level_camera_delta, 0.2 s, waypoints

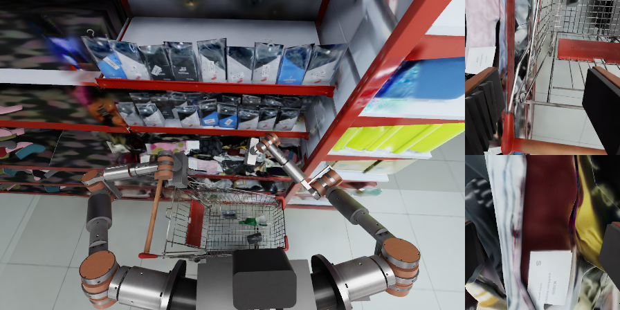R 85 1106 612, -18 90 39, 17 -36 92, 72. L -226 968 406, 9 99 11, 4 10 -99, 49. Camera 1538, 0 88 48, 100 0 0

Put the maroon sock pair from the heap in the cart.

R498507503500500500499 L500500500500500500501
